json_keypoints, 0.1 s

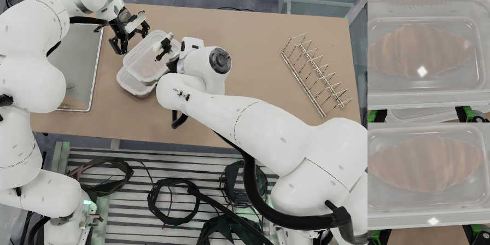R 437 82 106, 35 45 -82, 79 -61 0, 81. L 519 183 104, -36 -48 -80, -79 61 -1, 80. Camera -149 10 1114, 37 1 -93, 5 -100 1
{"right": {"points": [395.5, 28.2, 204.8, 397.1, 112.9, 106.0, 476.7, 51.2, 105.8]}, "left": {"points": [562.5, 240.3, 200.2, 479.1, 213.7, 103.9, 558.5, 152.2, 104.5]}}

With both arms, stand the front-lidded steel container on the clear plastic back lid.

{"right": {"points": [392.2, 52.4, 208.4, 395.5, 138.0, 110.4, 474.6, 75.5, 110.3]}, "left": {"points": [552.4, 253.5, 202.4, 467.8, 227.8, 106.9, 546.9, 165.4, 106.8]}}
